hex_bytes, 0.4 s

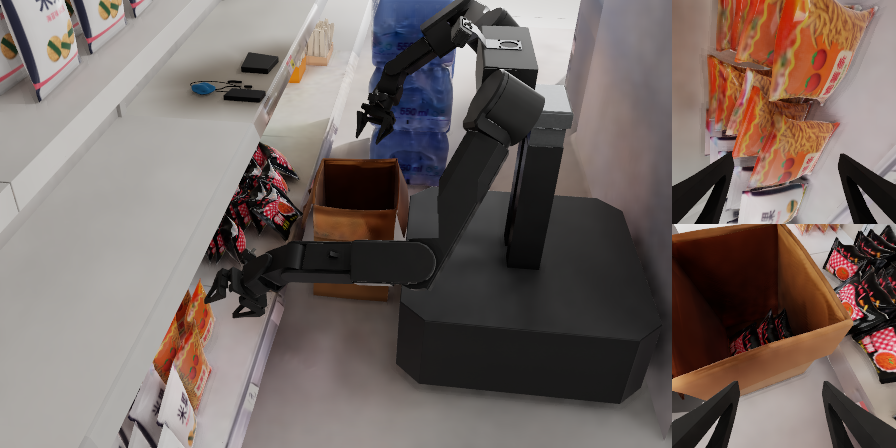R 96 1003 1929, -40 62 -67, -88 -6 47, 64. L -255 1062 1223, -74 68 5, 67 71 23, 80. Camera 1371, 0 56 83, 100 0 0

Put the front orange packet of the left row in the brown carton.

5CC81C8D06B2B438F65917837BE9407C77809EA32C
